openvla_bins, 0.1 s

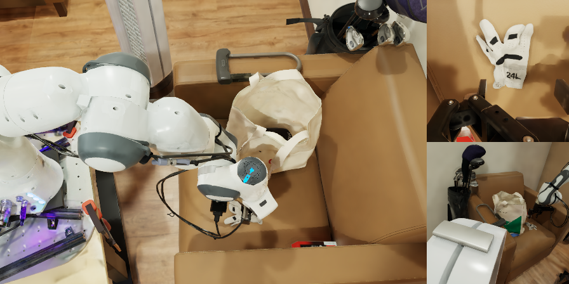R 108 199 1279, 5 38 92, 17 -91 37, 78. Camera 1112, -1 -46 -89

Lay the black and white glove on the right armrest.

128 128 128 128 128 128 228
